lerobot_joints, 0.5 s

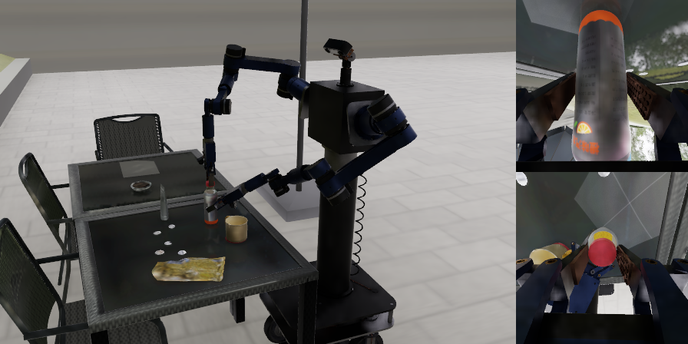R joints 5 66 -75 -79 -78 -111, 485 -161 194, 0 0 -100, -7 -100 0, 38. L joints 30 105 -54 6 43 85, 483 -160 74, 67 -49 -56, 60 80 1, 57. Camera 941 1675 922, -32 -88 -34, -94 34 0
{"right_j1.pos": 5.4, "right_j2.pos": 65.9, "right_j3.pos": -74.6, "right_j4.pos": -78.7, "right_j5.pos": -77.7, "right_j6.pos": -111.3, "right_grip.pos": 51, "left_j1.pos": 30.4, "left_j2.pos": 105.3, "left_j3.pos": -54.2, "left_j4.pos": 6.3, "left_j5.pos": 43.1, "left_j6.pos": 85.0, "left_grip.pos": 75}

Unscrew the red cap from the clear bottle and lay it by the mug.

{"right_j1.pos": 12.1, "right_j2.pos": 63.9, "right_j3.pos": -75.0, "right_j4.pos": -73.5, "right_j5.pos": -82.2, "right_j6.pos": -111.8, "right_grip.pos": 0, "left_j1.pos": 28.3, "left_j2.pos": 97.9, "left_j3.pos": -70.2, "left_j4.pos": 3.1, "left_j5.pos": 51.7, "left_j6.pos": 86.6, "left_grip.pos": 22}
